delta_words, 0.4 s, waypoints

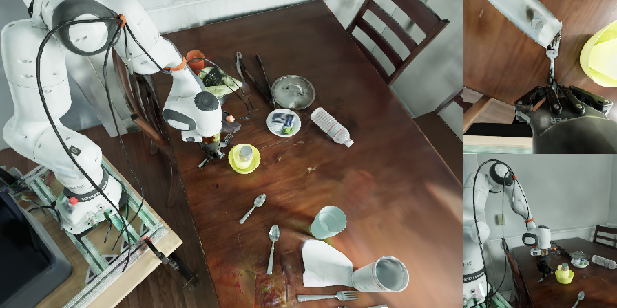R -64 1049 534, -1 100 0, 75 1 -66, 13. Camera 1066, 1 89 46, 100 -2 0

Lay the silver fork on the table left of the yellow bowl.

R right 12 down 1 away 1 ccw 1 tipright 1 close 13
